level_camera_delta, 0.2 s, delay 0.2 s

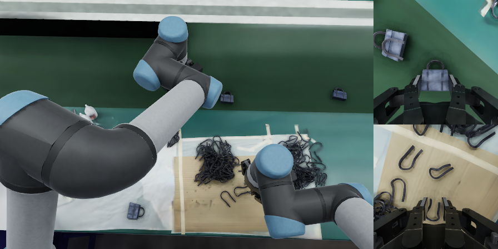R 191 952 190, 0 100 0, 40 0 -92, 24. L -37 957 541, -1 100 0, -78 -1 -62, 42. Camera 988, 0 93 38, 100 0 0

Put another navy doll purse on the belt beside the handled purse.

R500507499500500500499 L500503500500500500460
